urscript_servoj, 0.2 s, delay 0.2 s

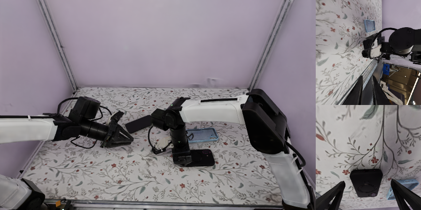R joints 57 127 99 -69 6 -37, 228 -79 36, 3 -16 -99, 100 7 2, 94. L joints -32 77 37 -4 44 -48, 212 122 142, 6 -87 -49, -13 -49 86, 22. Camera -178 3 643, 76 2 -64, 2 -100 -1
servoj([0.9920, 2.2143, 1.7217, -1.1987, 0.1078, -0.6381]) # right
rq_move(3) # right
servoj([-0.5626, 1.3482, 0.6534, -0.0636, 0.7758, -0.8324]) # left
rq_move(196) # left

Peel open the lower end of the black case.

servoj([0.9965, 2.2199, 1.7326, -1.2190, 0.1129, -0.6262]) # right
rq_move(1) # right
servoj([-0.5604, 1.3489, 0.6619, -0.0689, 0.7924, -0.8315]) # left
rq_move(199) # left
